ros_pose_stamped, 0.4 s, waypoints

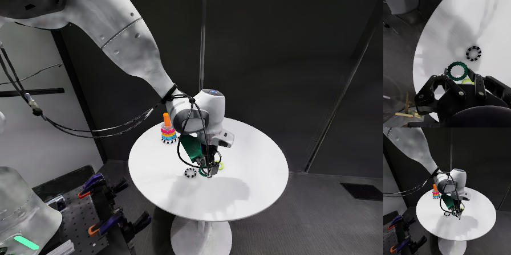R 548 -202 79, 1 3 -100, 37 93 3, 64. Camera 198 -488 544, 59 64 -49, 73 -68 0
pose: {position: {x: 0.5482, y: -0.2019, z: 0.0789}, orientation: {x: 0.189, y: 0.982, z: 0.015, w: 0.002}}
gripper: {position: 0.0642}

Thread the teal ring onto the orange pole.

pose: {position: {x: 0.5520, y: -0.1401, z: 0.1105}, orientation: {x: 0.180, y: 0.984, z: 0.002, w: -0.003}}
gripper: {position: 0.0246}
